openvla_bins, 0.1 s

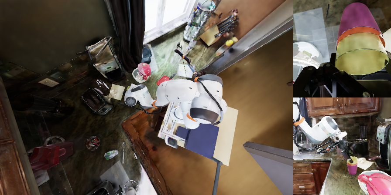R -158 -79 918, -16 -30 94, -95 30 -7, 77. Camera 988, 0 -23 -97

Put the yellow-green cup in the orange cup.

128 128 128 128 128 128 109
